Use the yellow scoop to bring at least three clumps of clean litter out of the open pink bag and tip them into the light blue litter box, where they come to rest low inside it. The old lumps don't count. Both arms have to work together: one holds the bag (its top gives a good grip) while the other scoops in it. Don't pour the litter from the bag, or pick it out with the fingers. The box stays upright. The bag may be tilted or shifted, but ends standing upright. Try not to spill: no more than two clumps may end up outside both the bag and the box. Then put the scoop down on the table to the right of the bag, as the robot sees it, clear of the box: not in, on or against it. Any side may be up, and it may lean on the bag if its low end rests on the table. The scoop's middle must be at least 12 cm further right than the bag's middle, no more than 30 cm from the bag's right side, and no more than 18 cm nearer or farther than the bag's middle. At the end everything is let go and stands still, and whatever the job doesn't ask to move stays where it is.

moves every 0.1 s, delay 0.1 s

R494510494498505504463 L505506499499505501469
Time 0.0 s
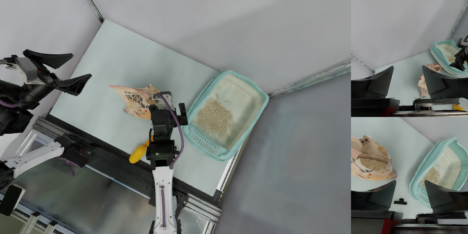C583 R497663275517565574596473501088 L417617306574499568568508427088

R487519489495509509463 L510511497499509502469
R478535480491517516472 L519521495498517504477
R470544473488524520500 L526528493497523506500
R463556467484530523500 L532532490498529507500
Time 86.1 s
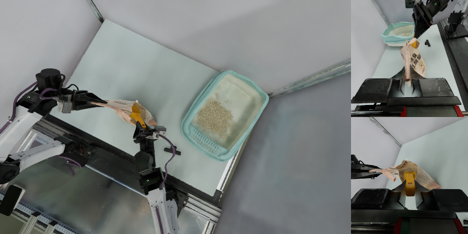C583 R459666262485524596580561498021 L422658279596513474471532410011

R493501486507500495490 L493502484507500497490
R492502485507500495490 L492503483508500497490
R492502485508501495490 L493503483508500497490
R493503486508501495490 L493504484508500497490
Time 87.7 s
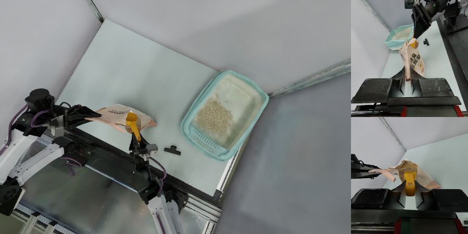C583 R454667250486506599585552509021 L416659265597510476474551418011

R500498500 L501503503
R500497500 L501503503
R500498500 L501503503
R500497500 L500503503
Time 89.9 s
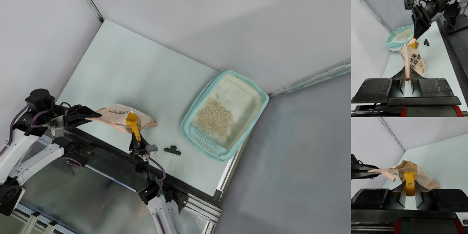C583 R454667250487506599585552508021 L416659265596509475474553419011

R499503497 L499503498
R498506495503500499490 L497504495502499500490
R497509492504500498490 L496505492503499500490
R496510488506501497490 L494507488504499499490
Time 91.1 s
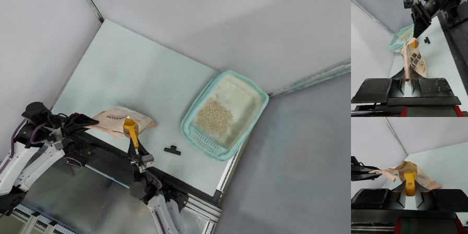C583 R452669244487493599587547515021 L412661258597508478478566428011

R501509497 L500501498497500501490
R501510497 L500501498497500501490
R501510497 L500501498497500501490
R501509498 L500501498497500501490
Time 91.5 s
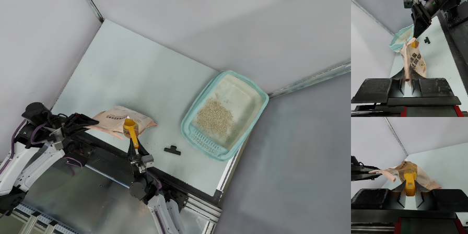C583 R452669243487492599587547515021 L412661257597508478478566428011

R501508498 L500501499497500501490
R501508499 L499501499497500501490
R501507499 L499501499497500501490
R501507499 L499501499497500501490
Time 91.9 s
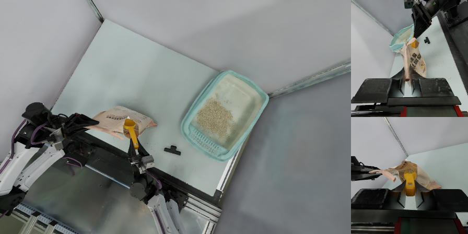C583 R452670243487491599587547515021 L412661257597508477478567429011

R501507499 L499501499497500501490
R501507499
R501507499
R501507499
R501507500
R501507500
R501506500498499498490
R502505500499498497490 L500500500
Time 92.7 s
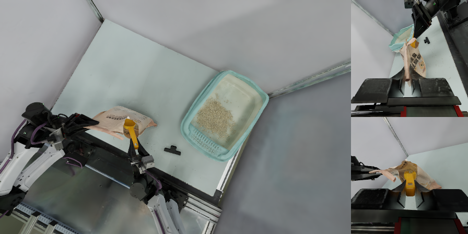C583 R452670243487491599587547515021 L412661257597508478478566428011

R503503501499496495490
R503502501500494494490 L501500501
R504500502500492493490 L501499502499501500490
R505500502500492492490 L501499502
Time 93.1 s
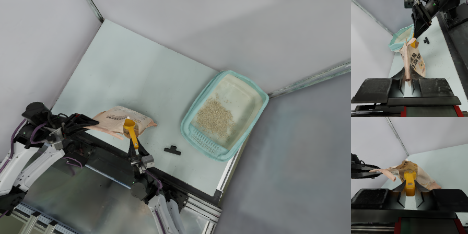C583 R451670243484491598587545518021 L412661257597508477478565427011

R506498502500492492490 L502499502499501500490
R506499502500492491490 L501499502
R507497503500492491490 L501499503499500500490
R507496504501492491490 L502499504
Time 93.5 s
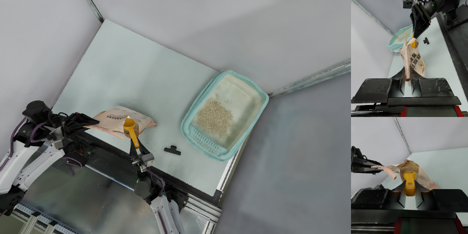C583 R452669243475491597588540526021 L413661258597508477477563426011

R509493508501490491490 L503498507497500501490
R511490511501489491490 L504496511496500502490
R513489514500487491490 L506495516494500502490
R514488515500486491490 L507494517494500502490
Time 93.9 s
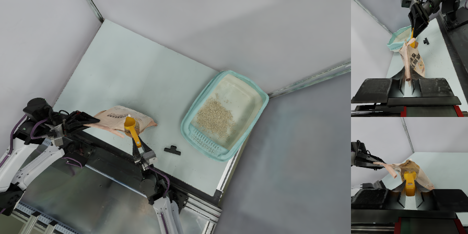C583 R454667245466491594587534535021 L414660260597509476476560424011

R513490516499484492490 L507495519494500502490
R511491517499482492490 L507494521493500503490
R511492519499481493490 L508494525492500503490
R512491519499481494490 L509494526491500504490
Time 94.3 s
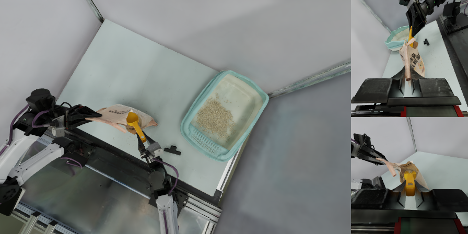C583 R459664251455494589585528545021 L417659266596510475473551418011

R513492519499481496490 L508495526491500503490
R514492519500482497490 L508496526491500503490
R514492519500482498490 L508498527491500503490
R515492518501482499490 L508499527491500504490
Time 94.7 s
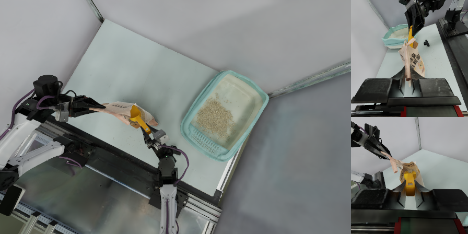C583 R464663259443497582579526556021 L420658275596512473470538412011

R516492519501483499490 L507500527490500504490
R517491518502483500490 L507501527491500504490
R518494519501484500490 L506501526491500503490
R518494517501484501490 L506502526491500503490
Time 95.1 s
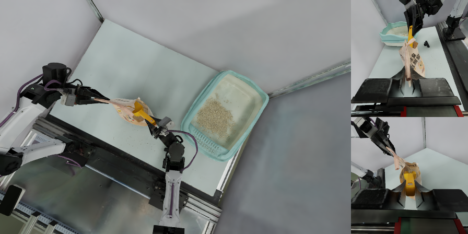C583 R468664269431499573570526566021 L425659286595514471468522408011

R518493516502484501490 L505502524492500503490
R518492514503485501490 L504502523493500502490
R518491511505485501490 L503501519494500501490
R517490509506485500490 L501500516496500501490
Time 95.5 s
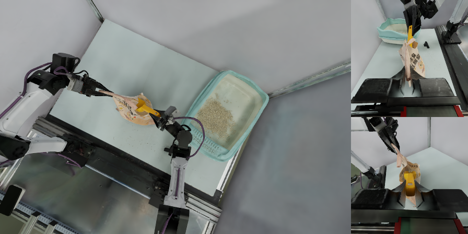C583 R472665275425499566563527573021 L428660293594515469467511406011

R516488505507487500490 L500499512497500500490
R515487503507488499490 L499499510
R512485498507491499490 L497497506
R511484496506493499490 L497497504
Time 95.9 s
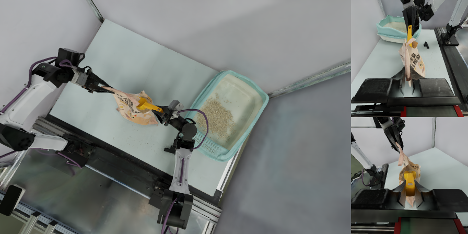C583 R473667279419497559556527579021 L429662296593515468467505406011

R511484496506495499490 L497496504
R511484496506496498490 L497496503
R511484496507496498490 L497496504
R511484496507496498490 L497496504
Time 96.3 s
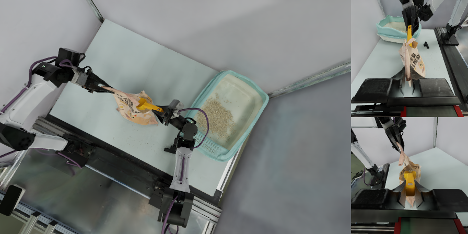C583 R474667279418497558555527579021 L429662296593515468466505406011

R511484496507496498490 L497496503
R510485496506496498490 L497496503
R509486497506496498490 L497496503
R507487498506497498490 L497496503
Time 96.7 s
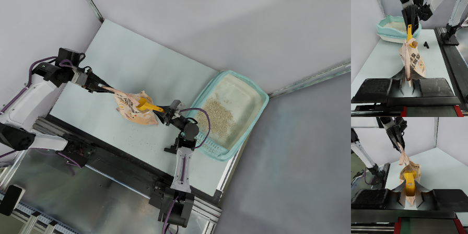C583 R475666278418497557554526580022 L429662296593515467466505406011

R502489498505497499490 L497496504
R498490498504497499490 L497497503
R497491498504497499490 L497497503
R497491499503498499490 L497496503
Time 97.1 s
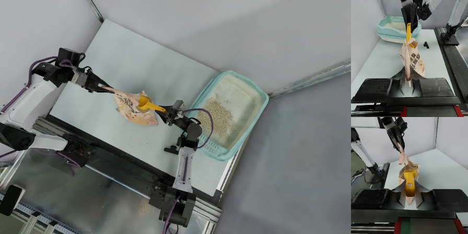C583 R477665278417496556553524581021 L429662296593515467466505406011

R496492499503498500490 L497497503
R495493499503499500490 L498497503
R495493499 L498497503
R495493499 L499497503
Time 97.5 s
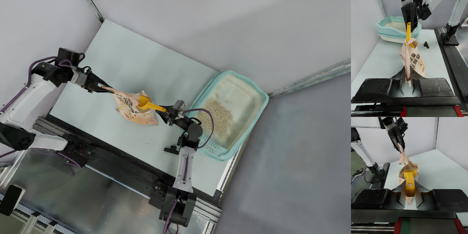C583 R478665278417496555553523582021 L428662296593515468467505406011

R496494499 L499497503
R496495499 L500497502
R497495499 L500497502
R498496500 L500497502
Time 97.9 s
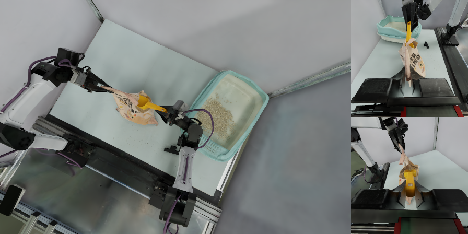C583 R478664278417495555553523582021 L428662297594515468467505406011

R498497500 L501497502
R498497500 L501497502
R498497500 L501497501
R499498500 L501497501
R499498500 L501497501
R499498500 L501497501
R499498500 L501497501
R499498500 L501497501
R500498500 L501497501
L501497501
L500497501
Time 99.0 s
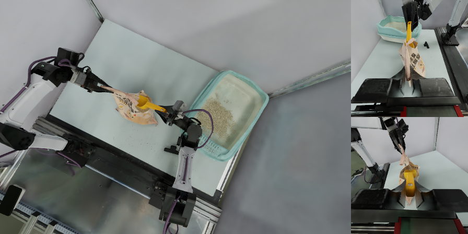C583 R477663278417495555553522582021 L428662297594515468467505406011

L500498500
L500498500
L501498500
R502499500498501500490 L501498500
R503498500496502501490 L500498500
R505496500492504503490 L500498500
R507496500490505504490 L500498500
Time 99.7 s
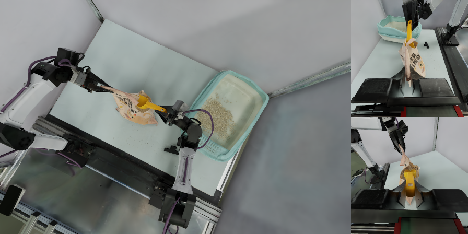C583 R477662278417495556553523581021 L428662297594515468467505406011

R508495500491505502490 L500498500
R508494500492504500490 L500498500
R506491499497501496490 L500498500
R505489497501499493490 L501498500
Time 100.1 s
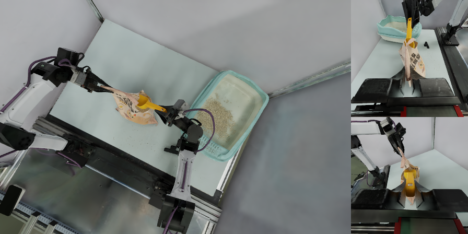C583 R478660278419497559556528578021 L428662297594515468467505406011

R505487495505497490490 L501498500
R505484493507496489490 L501498499
R507484490509495489490 L501498499
R510484487510495489490 L501498499
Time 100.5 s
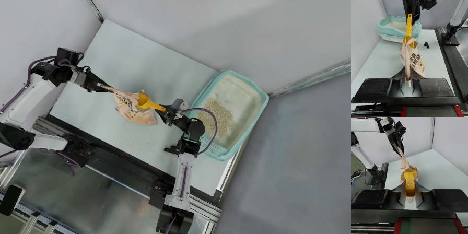C583 R479656278419501559558521579021 L428662297594515469468505406011

R513485484510495489490 L501498499
R513488481509494489490 L501498499
R513492480506495491490
R512497479503496494490
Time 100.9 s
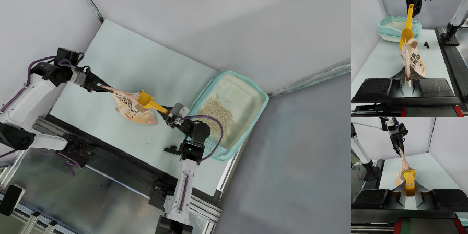C583 R482648274419504559559503581021 L428662297594515469468505406011

R512499478500499496490
R513499477498501498490
R514496474497504500490
R516495472496507501490
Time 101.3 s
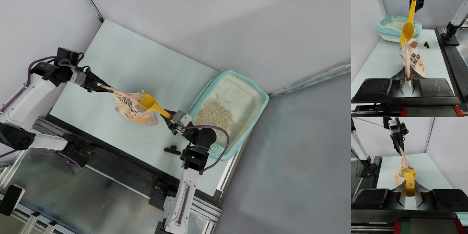C583 R486644270421506561561497579021 L428662297594515469468505406011

R518495469493511503490
R521496468490515504490
R520499471489515505490
R519502475487515506490
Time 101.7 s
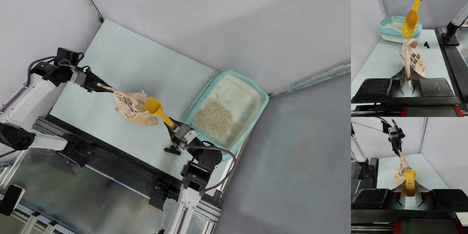C583 R491636261429505570570493571021 L428662297594515469468505406011

R513512485487510506490
R509520494487505507490
R506523500488502507490
R506521502490501506490
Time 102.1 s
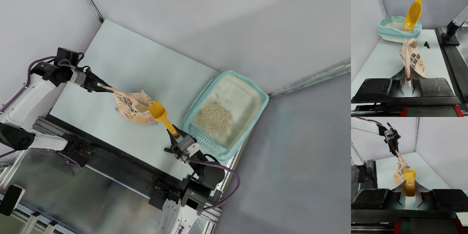C583 R493632255436507577577496564021 L428662297594515469468505406011

R505519502492500505490
R505518502492500505490
R504517502493500504490
R502513501495499504490
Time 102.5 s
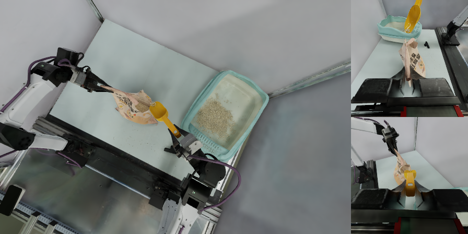C583 R495636256437509577578501563022 L428662297594515469468505406011

R499508499497499502490
R498502498
R498498498
R498497499
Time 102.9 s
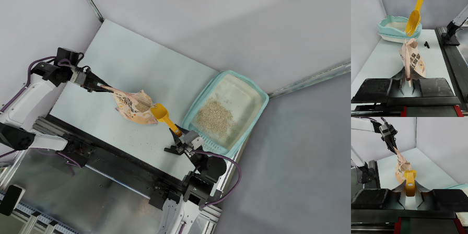C583 R495638256437511577578506562021 L428662297594515469468505406011

R498497499
R499497499
R499497499
R499497500
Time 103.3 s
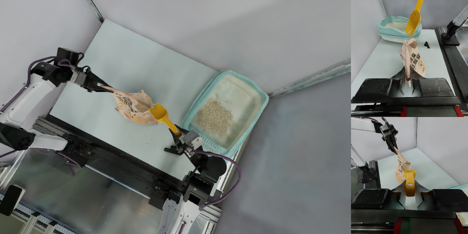C583 R495638256437511577577506563021 L428662297594515469468505406011

R500497500
R500497500
R500497500
R505500498503502500490
R510503496505504501490
R518508493508508502490
R523511491511511503490
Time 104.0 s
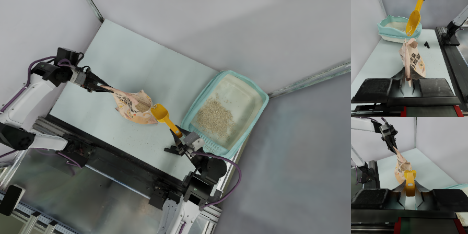C583 R497640255438509578579505562021 L428662297594515469468505406011

R529511491514514503490
R533508491516515503490
R539507491518519502490
R544508491519522502490
